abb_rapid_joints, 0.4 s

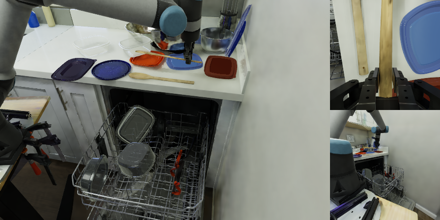R joints -172 -54 71 -113 -76 -153, 717 293 104, 7 25 -97, 31 91 26, 20. Camera 564 -537 521, 4 76 -65, 100 -6 -1
MoveAbsJ [-172.3,-54.0,71.2,-113.4,-76.1,-152.7], vmax, fine, tool0;
g_MoveTo 19.7;

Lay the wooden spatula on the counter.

MoveAbsJ [-170.8,-53.0,70.1,-113.1,-75.1,-154.7], vmax, fine, tool0;
g_MoveTo 0.1;
